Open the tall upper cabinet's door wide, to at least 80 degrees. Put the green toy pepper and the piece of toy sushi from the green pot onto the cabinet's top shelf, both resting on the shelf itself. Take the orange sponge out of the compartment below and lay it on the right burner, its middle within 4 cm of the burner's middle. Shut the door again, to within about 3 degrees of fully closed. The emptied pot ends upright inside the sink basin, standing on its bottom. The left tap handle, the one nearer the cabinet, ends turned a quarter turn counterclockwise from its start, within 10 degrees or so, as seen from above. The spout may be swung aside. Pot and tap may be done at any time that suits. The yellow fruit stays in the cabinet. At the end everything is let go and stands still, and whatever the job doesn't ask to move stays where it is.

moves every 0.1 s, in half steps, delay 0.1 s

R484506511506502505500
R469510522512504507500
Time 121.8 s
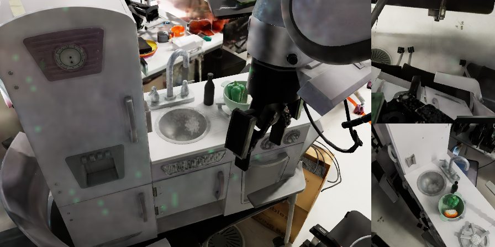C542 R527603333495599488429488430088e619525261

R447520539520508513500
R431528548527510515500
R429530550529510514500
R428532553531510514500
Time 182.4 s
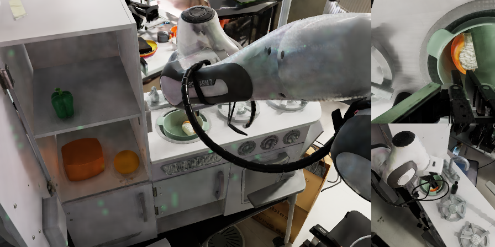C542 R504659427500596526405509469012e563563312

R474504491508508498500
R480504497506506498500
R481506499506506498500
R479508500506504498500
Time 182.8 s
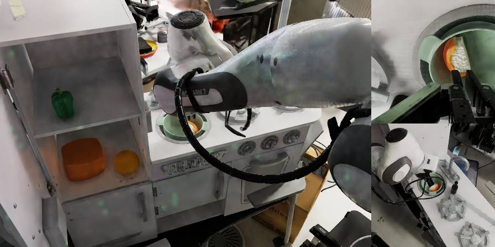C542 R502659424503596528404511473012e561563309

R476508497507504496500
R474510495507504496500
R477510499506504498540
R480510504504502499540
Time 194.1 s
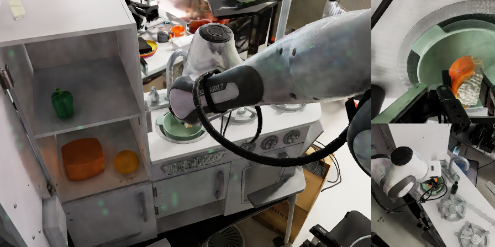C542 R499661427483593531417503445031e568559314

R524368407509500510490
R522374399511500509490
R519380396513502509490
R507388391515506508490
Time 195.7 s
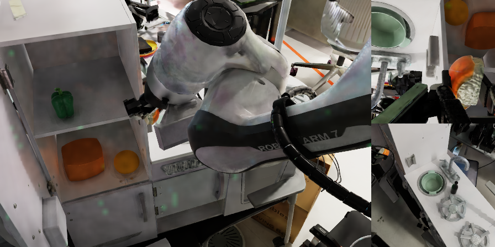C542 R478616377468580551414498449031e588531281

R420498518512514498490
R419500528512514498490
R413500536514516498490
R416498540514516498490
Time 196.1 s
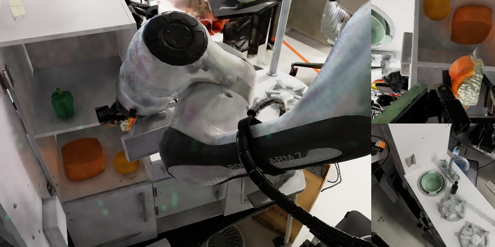C542 R467617375468578553413497451031e580534280

R415502559514516498490
R417508579516516497490
R424508589514516498490
R434514595512514498490
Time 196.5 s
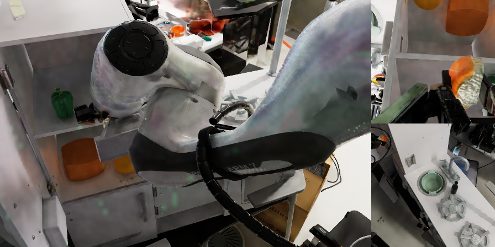C542 R457618379469576557411498455031e571539282

R441514589510514499490
R450514578508512500490
R455512566506510500490
R462508549506508498490
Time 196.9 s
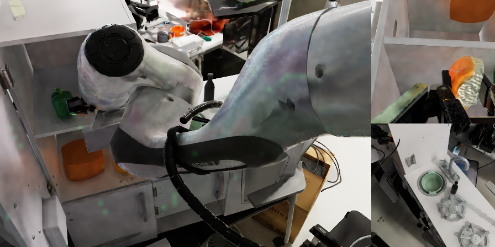C542 R451620389471574561409499458031e563546285

R468510539504506499490
R472512533503506497490
R478514530503506497490
R479514529503504497490
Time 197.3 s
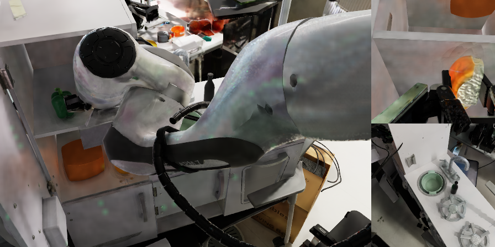C542 R449622393471573562409499459031e560550287

R480512525
R480514525
R480514523
R481512520
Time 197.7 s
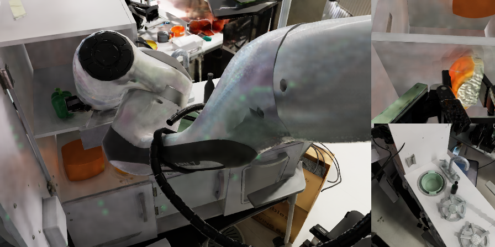C542 R449624394472573562408500460031e559552288

R480508518
R482508516
R483508513
R483508513
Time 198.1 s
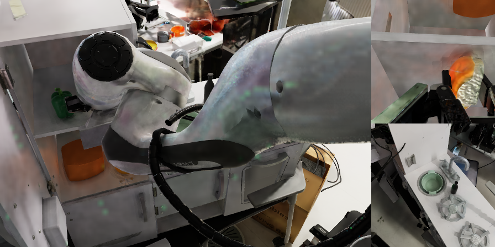C542 R448624395472573563408500460031e558552289

R483508513
R485508513
R488508510
R493506504
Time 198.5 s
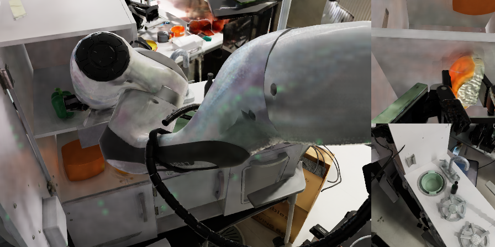C542 R447624396472572563408500460031e557554290

R496506501
R499506498
R499506498
R501506498
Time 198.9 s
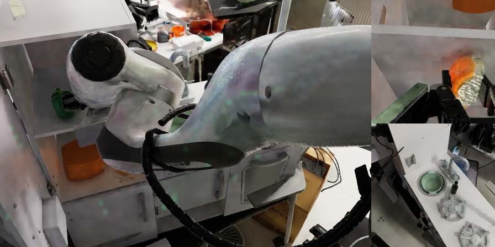C542 R446624397473572564408500461031e556555290

R501506498
R501506498
R501506498498502501515
R501506498498502501515
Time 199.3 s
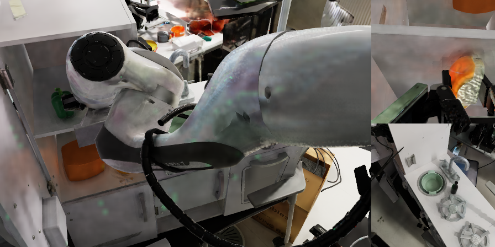C542 R446624397473572564408501461031e556555290

R501506498498502501515
R499500498500500500508
R500486500
R500486500
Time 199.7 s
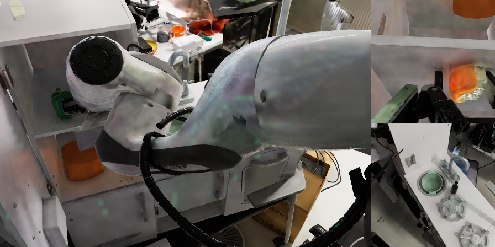C542 R446627397474573563408501461046e555556290

R500486500
R502488499
R502490499
R504492499
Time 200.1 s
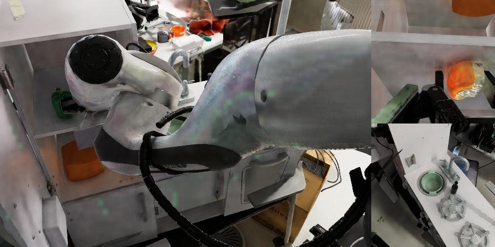C542 R446626397474573563408500461045e556556290

R506494498
R509486489
R514480477
R521472450
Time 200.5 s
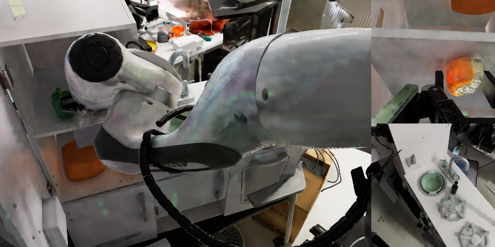C542 R445625397473572563408500461045e556555290

R528468425502500499500
R531476428
R536494416504498499500
R538514409504498499500
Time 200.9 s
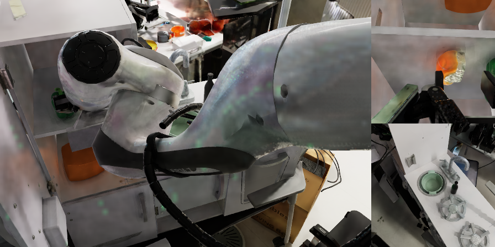C542 R446620390472571564408499461045e558551285

R535524414504498501500
R521550429505494503460
R510572449507494504460
R502588466508492506460
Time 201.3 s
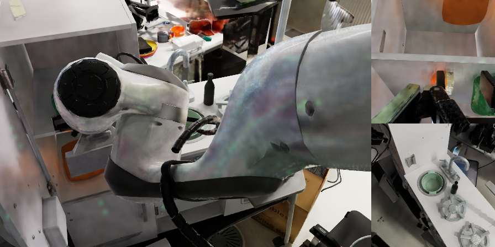C542 R448623378473570566408501461037e560547279

R491598484508492506468
R480602496510492505478
R472602504510492505488
R475572507510494505500
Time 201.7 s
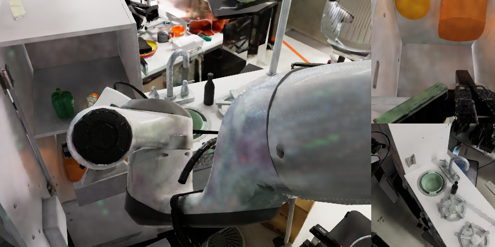C542 R448636375471569567409500459001e556550276

R468566518512492505500
R462554526512492505500
R459550529512492505500
R459548529512492505500
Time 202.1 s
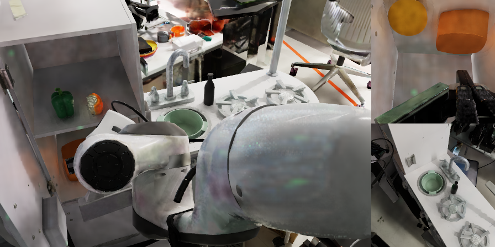C542 R446647376469567568409500459000e550557275

R460542527510492505500
R464534525510492505500
R468528524508492506500
R471522521507492504500
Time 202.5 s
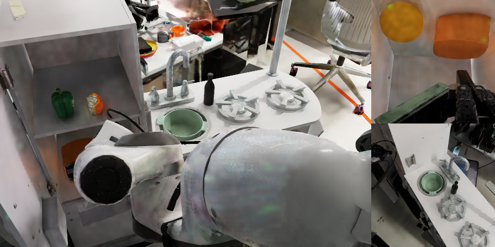C542 R443654379469565569409501458000e546564276

R472518519506492505500
R474516516506492505500
R473516514506494505500
R475518514506494505500
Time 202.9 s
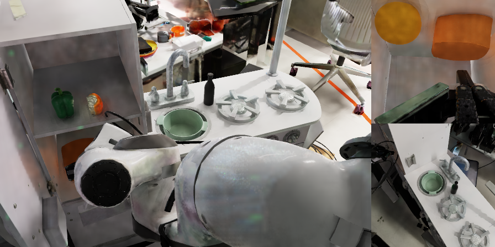C542 R442656381468564570410501457000e544568277

R476514511504494505500
R479510508504494505500
R481504506503494503500
R483502505503494503500
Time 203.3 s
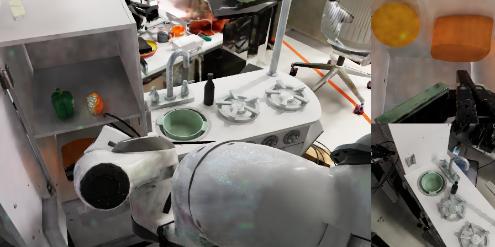C542 R441658382468563571409501458000e542570277

R482502503503494503500
R485502505503494503500
R489504503503494503500
R493504504
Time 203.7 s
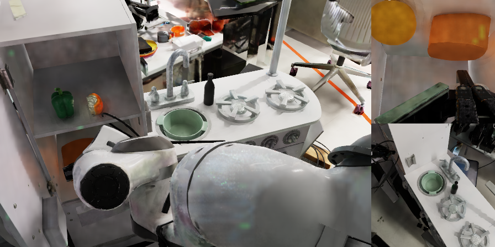C542 R440658382466562571410501456000e542571278

R494502502
hold
R498498499
R501496498
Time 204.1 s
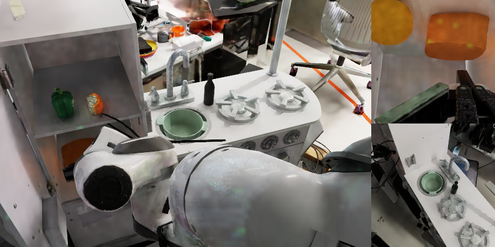C542 R439659383464561571411500455000e541572278

hold
R504498499
R503500497
R503500497
R503500497
R496508507502500501500
R487514520506498505500
R473528542514496511500
